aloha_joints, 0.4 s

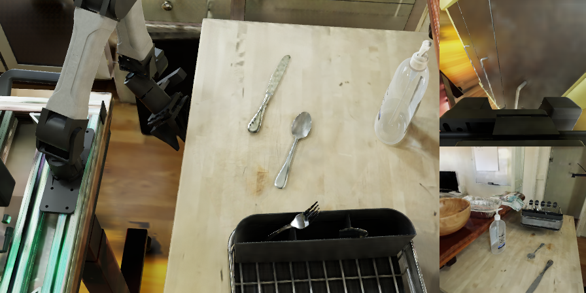R joints 71 142 55 -11 48 -8, 199 175 -105, 67 -33 -66, 70 1 71, 35. Camera 357 -538 1001, -5 54 -84, 100 9 0
[1.235, 2.481, 0.954, -0.189, 0.846, -0.139, 0.47]

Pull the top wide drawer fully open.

[1.140, 2.540, 0.898, 0.165, 0.861, -0.368, 0.47]
